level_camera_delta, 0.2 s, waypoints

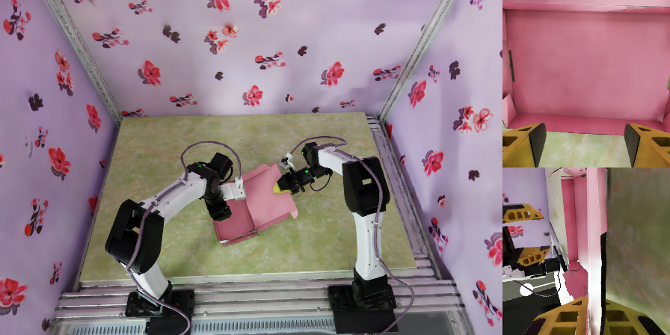R 95 909 500, -87 40 -30, 38 91 14, 2. L -95 901 435, 15 98 11, 34 5 -94, 59. Camera 986, 1 84 55, 100 -1 0

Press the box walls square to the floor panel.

R500500500500500500498 L472504480495504497501
